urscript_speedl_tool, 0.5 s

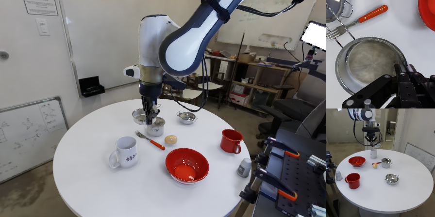R -36 321 499, -3 100 2, 41 3 -91, 3. Camera 510, 3 47 88, 100 -6 0

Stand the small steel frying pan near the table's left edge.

speedl(in_tool([-0.227, 0.073, 0.042, 0.00, -0.02, -0.57]), a=5)
rq_move(254)
